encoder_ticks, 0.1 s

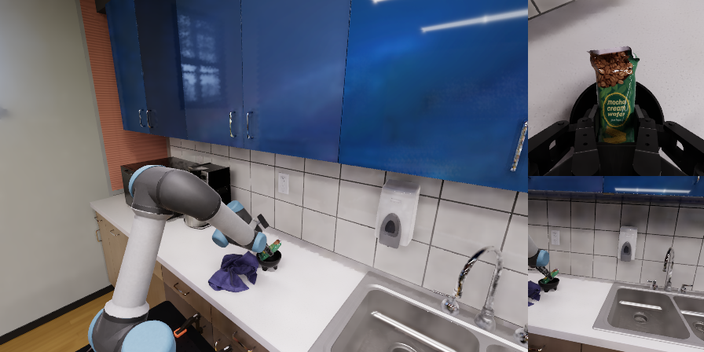R joints -170 -65 110 -162 -112 37, 632 151 88, 48 -30 -82, -53 -85 0, 36. Camera -179 -533 751, 72 64 -27, 66 -75 0
112,1306,3301,207,772,2466,36

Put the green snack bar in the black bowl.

109,1320,3304,191,773,2463,0
